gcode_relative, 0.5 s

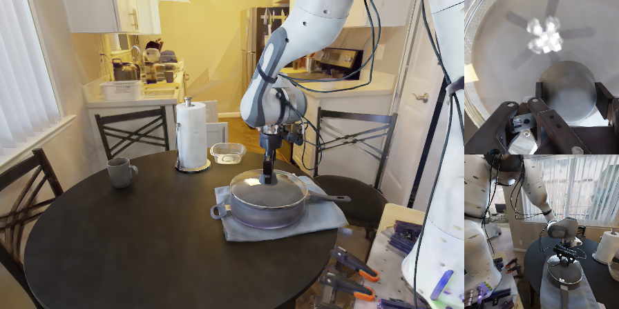R 488 -171 126, 0 0 -100, -37 93 0, 55. Camera 109 572 568, 54 -75 -39, -82 -58 -2

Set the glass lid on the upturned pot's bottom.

G91 G1 X0.3 Y0.1 Z-1.3 A0.0 B0.0 C0.0 S15.0
